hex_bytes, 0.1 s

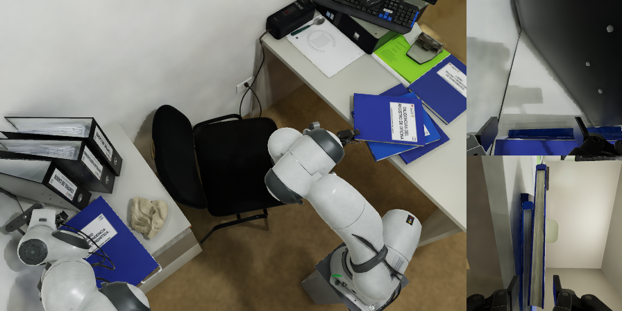R 482 1320 639, 93 1 37, 1 -100 1, 44. L -645 1284 271, -36 85 38, 73 0 68, 89. Camera 1358, 0 92 39, 100 0 0

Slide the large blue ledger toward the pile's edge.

7EF8007527FA84A8038287E280384E80080080000A
